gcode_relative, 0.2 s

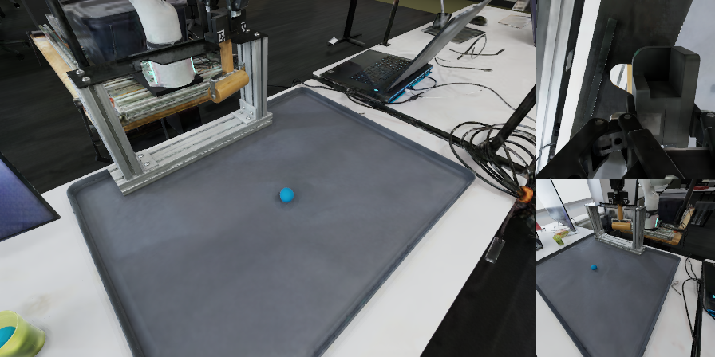R 392 -18 317, 1 -2 -100, 96 29 1, 44. Camera 920 -361 487, -52 47 -72, 66 75 1

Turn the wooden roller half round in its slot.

G91 G1 X0.0 Y0.4 Z-0.1 A0.0 B0.2 C-8.2 S3.6
